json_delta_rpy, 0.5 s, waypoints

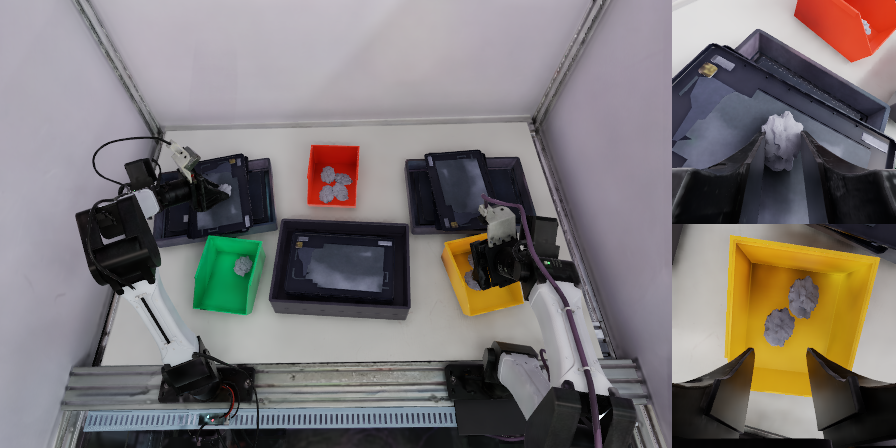R 218 -307 96, 57 21 -80, 35 -94 0, 51. L 467 325 75, 56 -77 -31, -76 -63 17, 32. Camera -174 -1 953, 52 3 -85, -1 -100 -3

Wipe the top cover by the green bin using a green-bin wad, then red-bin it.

{"right": {"position": {"x": 0.2, "y": 0.1, "z": 0.1}, "rotation": {"roll": 0.0, "pitch": -0.1, "yaw": 0.0}, "grip": 0.61}, "left": {"position": {"x": 87.2, "y": 29.5, "z": 6.1}, "rotation": {"roll": 6.8, "pitch": -5.4, "yaw": 3.1}, "grip": 0.14}}
